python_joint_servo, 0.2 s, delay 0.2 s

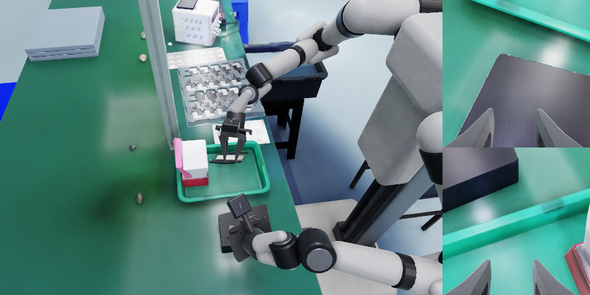R joints 1 51 -19 -130 13 33 -46, 416 -62 106, 22 74 -63, 95 -32 -3, 28. L joints 12 46 1 -129 2 34 -64, 428 144 93, 25 -69 -68, -93 -38 4, 28. Camera 512 477 834, -8 -62 -78, -99 13 0
right.servo_j([0.023, 0.895, -0.326, -2.263, 0.223, 0.578, -0.803])
right.gripper.move(0.028)
left.servo_j([0.205, 0.798, 0.012, -2.258, 0.037, 0.589, -1.109])
left.gripper.move(0.028)

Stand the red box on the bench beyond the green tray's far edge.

right.servo_j([0.289, 0.886, -0.027, -2.361, 0.512, 0.719, -0.477])
right.gripper.move(0.014)
left.servo_j([0.263, 0.509, -0.096, -2.310, 0.031, 0.828, -0.794])
left.gripper.move(0.014)
